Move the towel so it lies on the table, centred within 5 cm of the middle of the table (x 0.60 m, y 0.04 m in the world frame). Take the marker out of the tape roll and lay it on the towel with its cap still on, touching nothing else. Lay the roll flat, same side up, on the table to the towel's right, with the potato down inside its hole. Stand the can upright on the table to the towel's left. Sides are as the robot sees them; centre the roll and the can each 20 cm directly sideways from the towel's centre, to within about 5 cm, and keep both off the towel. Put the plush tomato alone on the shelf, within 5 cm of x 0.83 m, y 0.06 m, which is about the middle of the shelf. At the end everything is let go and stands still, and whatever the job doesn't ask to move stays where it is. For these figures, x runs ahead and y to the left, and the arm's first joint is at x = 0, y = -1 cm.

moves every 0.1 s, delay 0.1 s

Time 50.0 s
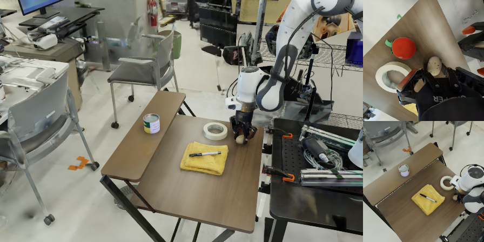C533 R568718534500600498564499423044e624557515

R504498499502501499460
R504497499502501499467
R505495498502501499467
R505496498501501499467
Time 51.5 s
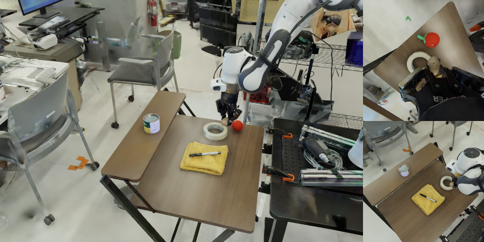C533 R550701547499600502563502423033e627554515

R472522514
R483530506
R491530500
R495526498
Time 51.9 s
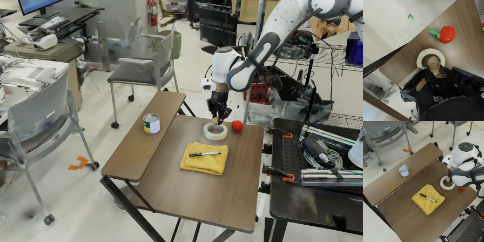C533 R542706552499600500563501423033e623562518

R497518499
R497511501
R498505502
R498502502
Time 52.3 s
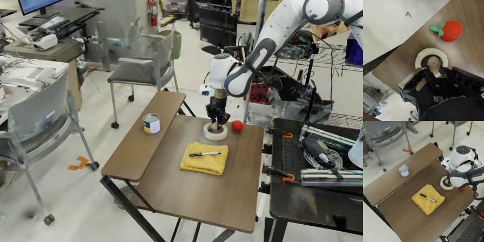C533 R541712551500600498563499422033e621567520

hold
hold
hold
hold
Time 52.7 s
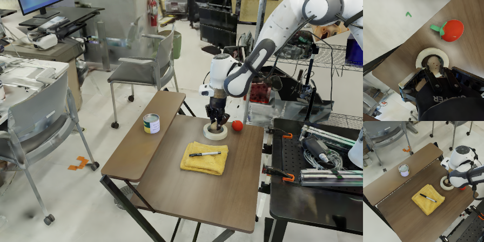C533 R541712552499600499563499422033e620567520

hold
hold
hold
hold
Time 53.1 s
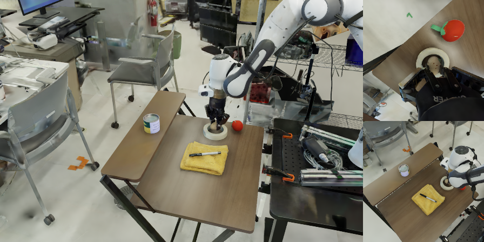C533 R540712552500600500564500423033e619567519

hold
hold
hold
hold
hold
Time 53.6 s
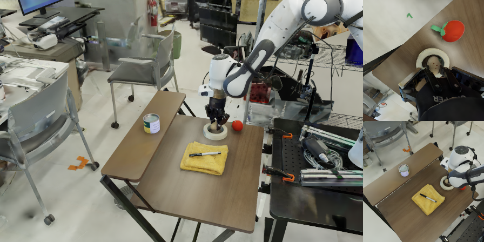C533 R541712552500600500564500423033e619567519

hold
R500499499500500501529
R500499499500500501529
R500499499500500501529
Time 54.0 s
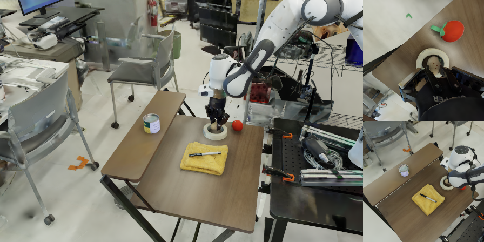C533 R541712552501600500563499423037e619567519

R500500499500500501522
R500499499500500501512
hold
R499488499
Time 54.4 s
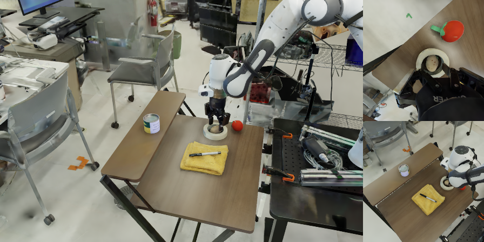C533 R541712552501600500563499423062e619567519

R499477499
R487461492501505502500
R477447486501508502500
R463439475500515503527
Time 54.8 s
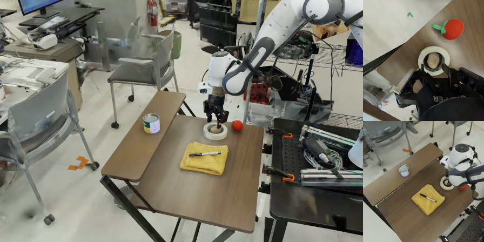C533 R537707552498600500562501422062e620565518

R452435467500520503527
R443437463500525503525
R438442462500528504515
R434447463500530505505
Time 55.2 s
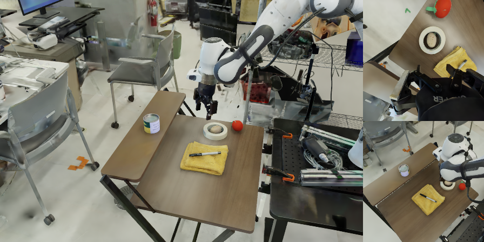C533 R522689542492600500547504412086e619559510

R433452466499532505500
R432456469499532505500
R430458471498533505500
R427463472498531505500
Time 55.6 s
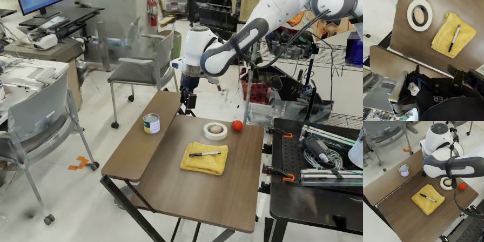C533 R501673529485599501519504402088e614558501

R424468472497530505500
R429478476498525504500
R434486480498521503500
R446495488499516502500
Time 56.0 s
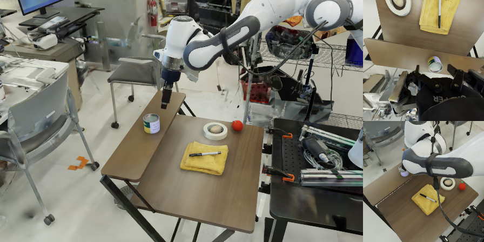C533 R481661518479598503493501400088e607563494

R455501494499512501500
R467507500500509501500
R475511504500508500500
R484510506501506500500
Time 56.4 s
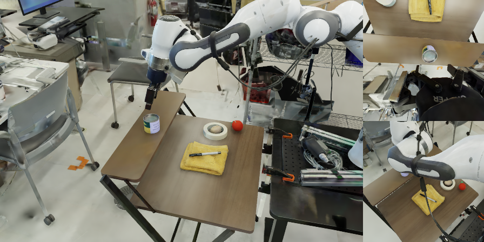C533 R469660513477597503484499401088e600574491

R490507507501505499500
R495504506501504499500
R498502506501504499500
R499502506501504498500
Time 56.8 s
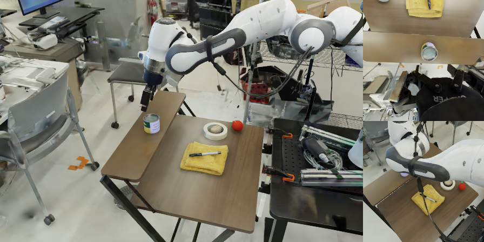C533 R466661513476597503483499401088e598579490

R500502505501504498500
R500502504501503499500
R499503503
R500502502
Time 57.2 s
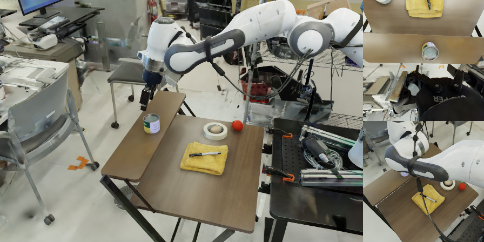C533 R465661514477597504480499402088e598580490

R500501502
hold
hold
hold
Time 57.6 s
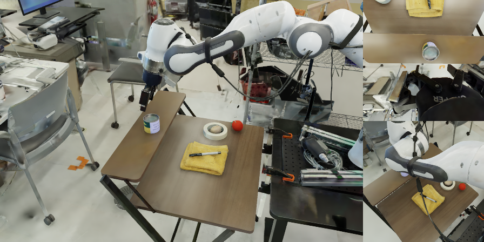C533 R465662514477597505479500402088e597581490

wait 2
R503509500
R505519500
R508534500
R509544500
R508544500
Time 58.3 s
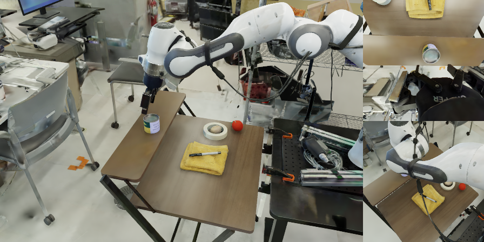C533 R466667514478598504479500402088e597582490

R507538500
R505527500
R504518500
R503511500
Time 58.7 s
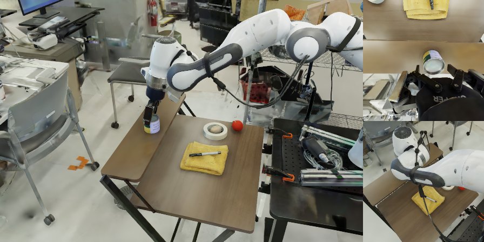C533 R468679514479598504480500402088e596585490

R502507500
R502504501
R501503501
R501503501500500502460
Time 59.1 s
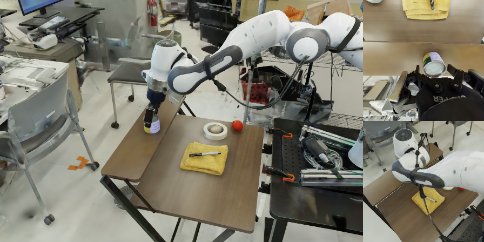C533 R469681514479598504480500402088e596585490

R501503501500500502460
R501502501500500502460
R501502500500500502460
R502502500500500501460
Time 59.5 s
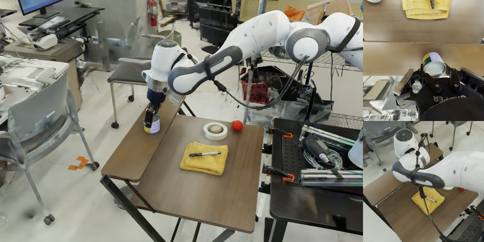C533 R469681514478597504479500402065e596585491

R503502499500500500460
R504502499500500500460
R504502499
R504491499
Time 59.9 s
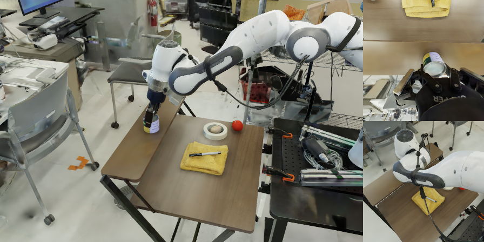C533 R468681514476597505479500402065e597584491

R504481499
R506468491
R508456483
R516455465
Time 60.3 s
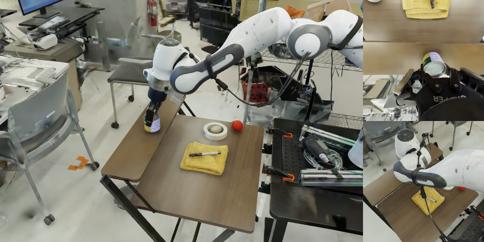C533 R469678514476597504479499402065e598581490

R525459450
R535472434
R541483426
R546497423
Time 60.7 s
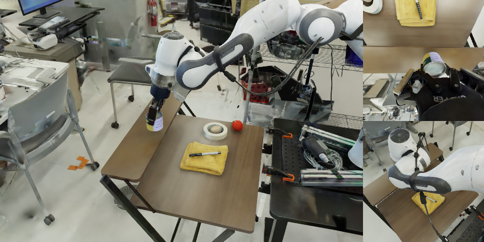C533 R474670499477597504479499402065e602569486

R548506426
R549517432
R547524439
R544534448
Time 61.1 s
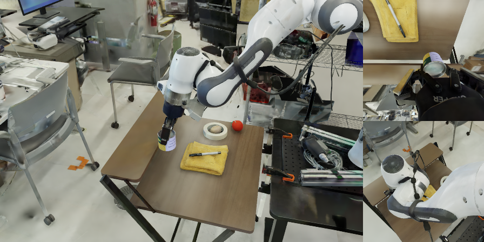C533 R488675474478598503480498402065e607558477

R540540454
R535547464
R529552472
R519551484
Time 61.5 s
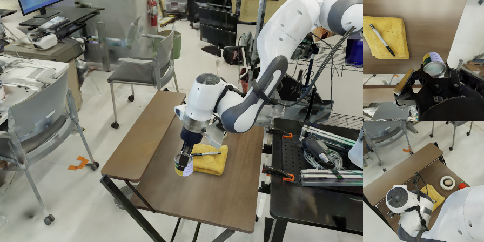C533 R504691459479598503480499402065e607557470

R510550492
R501541499502500502490
R494533502502500502490
R489522503502500503490
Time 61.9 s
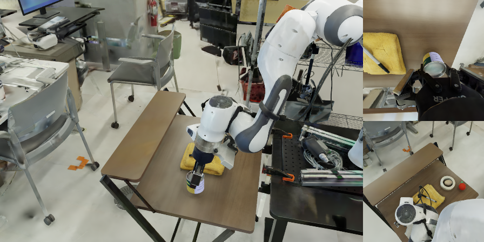C533 R513706455480598503479499402065e604561466

R486515502502500503490
R484509501502500503490
R484506501502500503490
R482502501502499503490
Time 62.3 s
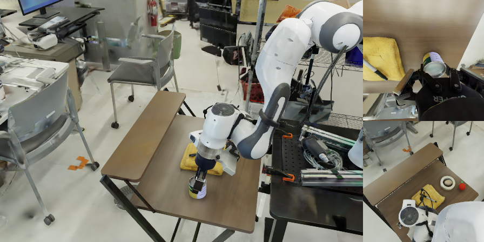C533 R515712456480598503479499402065e602565465

R482500501502499503490
R482500501502499502490
R483500501
R483500501
R483500501
R483500501
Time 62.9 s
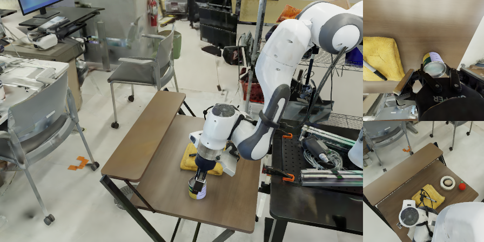C533 R514713456479598503479499402065e602566465

R485500500
R490500500
R495500500
R500499501
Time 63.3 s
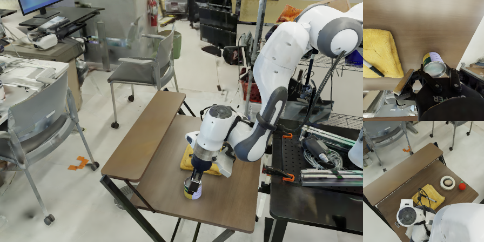C533 R510713455477597504480499402065e601567464

R502499501
R503499501
R503499501
R503499501
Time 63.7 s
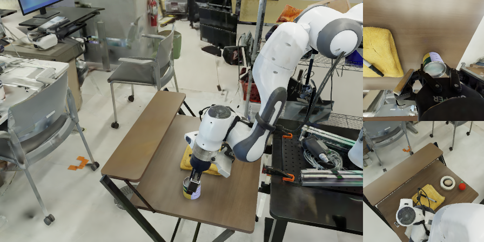C533 R509713456477597505480500402065e601568464

R503499501
R503499501
R503499500
R503499500
R503499500
R503499500500500500524
R503499500500500500524
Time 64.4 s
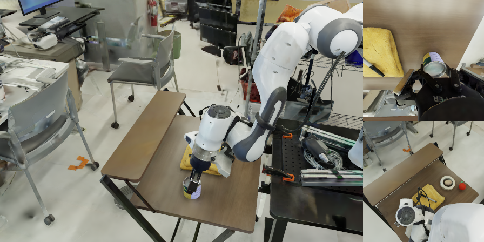C533 R510713456477597505480500402065e601568464

R503499500500500500524
R502498500500500500517
R503487499500500501508
R504476498
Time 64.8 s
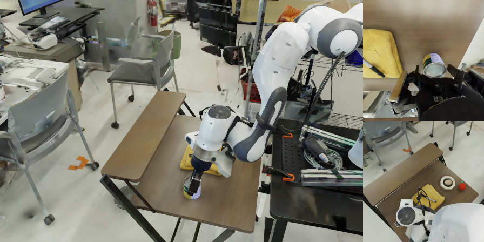C533 R510713456478597505480500402089e601567464

R509462500
R513453501500501500500
R525452517499502500500
R534454532499504500500
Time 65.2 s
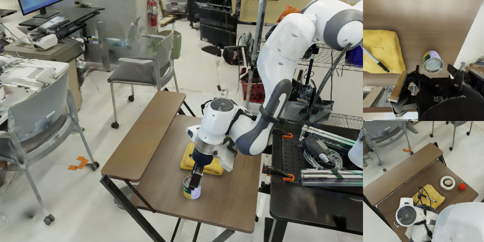C533 R512705456477597505479500402089e605561465

R545462552498506500500
R551469566498507500500
R553475574497507501500
R553479576496507502500
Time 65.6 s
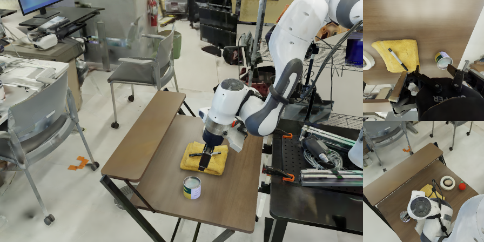C533 R523695472479598507471501404089e614549471

R551482575496507503500
R549484572496508503500
R546486571496509504500
R544488571496509504500
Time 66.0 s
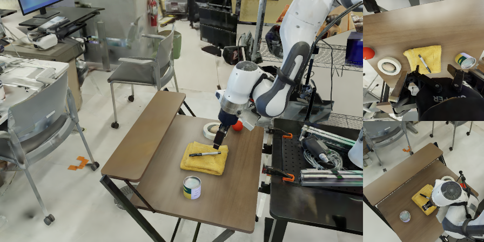C533 R539691497481598507462499408089e623542483

R542491572496509505500
R541493574496509505500
R539495576497509505500
R537497577497509505500
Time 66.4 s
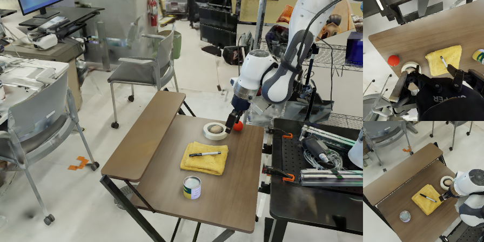C533 R554690520481598505451495413089e632539495

R534500575498508505500
R531503573499507504500
R524508564499505504500
R516513555499504504500
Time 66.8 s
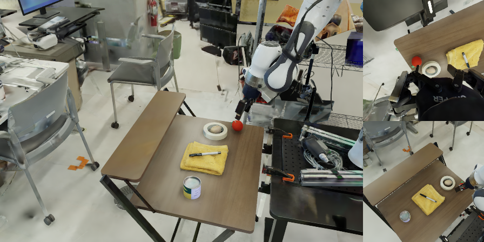C533 R568690543481598506443494418089e640539506

R503517542498502504500
R494520532499501504500
R488516521499500504500
R485511514500500504500
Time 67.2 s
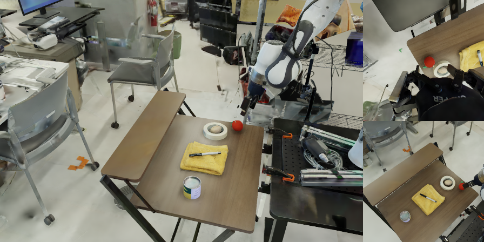C533 R575694554481598505440493420089e643542513

R485506511500499504500
R486502510501499504500
R486501510501499504500
R487500510501500504500
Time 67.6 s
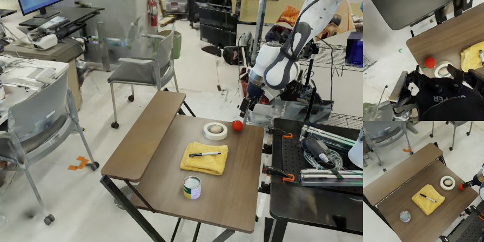C533 R574696555481598504440492420089e642544515

R489501509501500504500
R493502506
R497502503
R499502501
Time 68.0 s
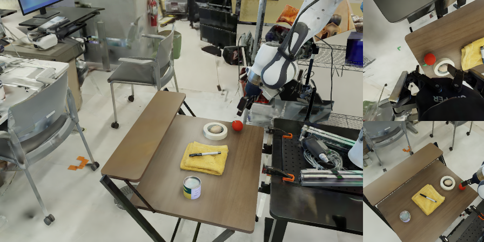C533 R571696557477597505441491420089e642545516

hold
hold
R500498499
R501498499
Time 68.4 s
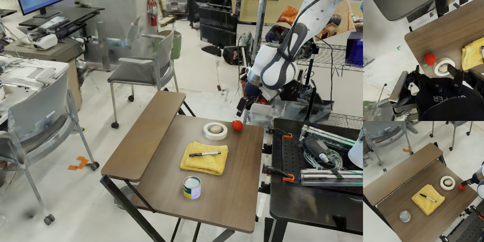C533 R571697557477597505441490420089e641546517

R501498500
R501498500
R501498500
R501498500
R501498500
R499508500
R497518501
R494533502
R490547503
R487552506
R484553508
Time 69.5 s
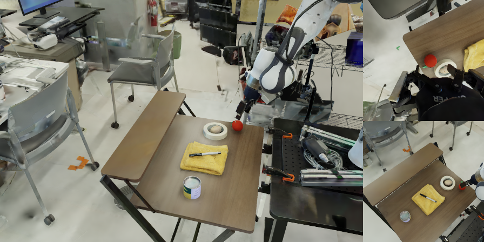C533 R570702557477597505441490420089e638550519

R486544509
R488535509
R492525507
R494517506
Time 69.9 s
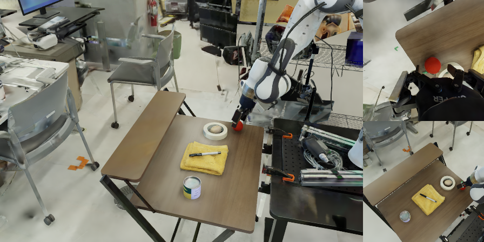C533 R566713558477597504441489420089e632559524

R496512504
R498509503
R499508502501500499460
R500508501501500499460
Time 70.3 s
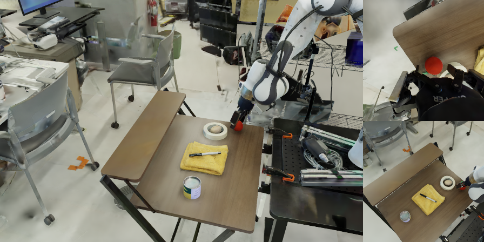C533 R565715559476597505441489420088e631561525

R501507500501500499460
R502505499500500499460
R502503499500500499460
R502501499500500500460
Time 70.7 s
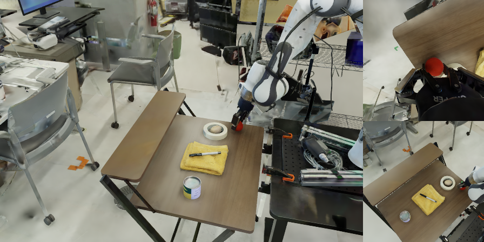C533 R566716559477597505441490420051e630561525

R503499499500500500460
R503499498500500500460
R503499498500500500460
R503499498500500500460
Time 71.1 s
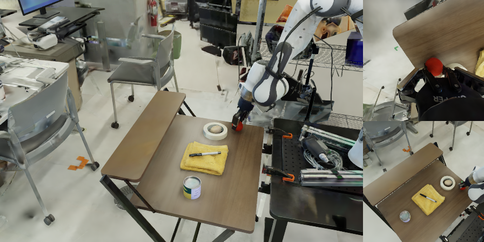C533 R566716559477597505441490420044e630561525

R503488498
R503477498
R495458494
R487440488
R470432477
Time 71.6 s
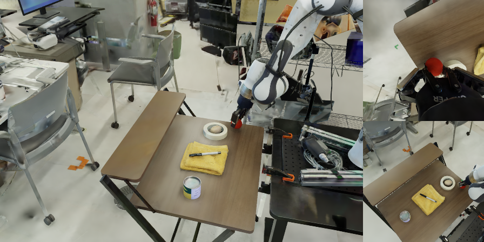C533 R563712560475597506442491419044e631559523

R457429469498501497490
R445437462498502497490
R436445459498502497490
R431456460498502497490
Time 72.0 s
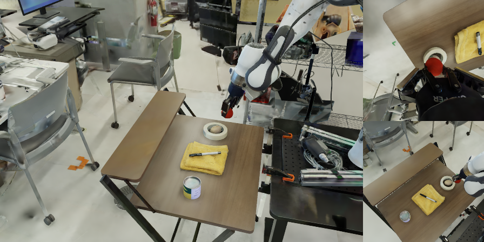C533 R548693553475597506442490419044e631549512

R429464465498502497490
R428471469499502497490
R426476472499502497490
R422482473499502497490
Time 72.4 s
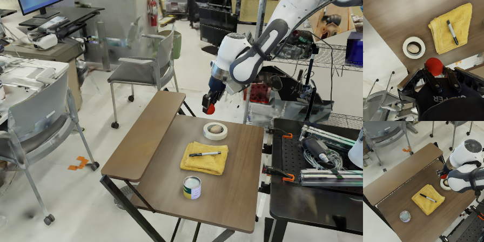C533 R526680539475597505443490419044e625547502

R420487473499502497490
R418493474500502497490
R418496476500502497490
R422500479501502497490
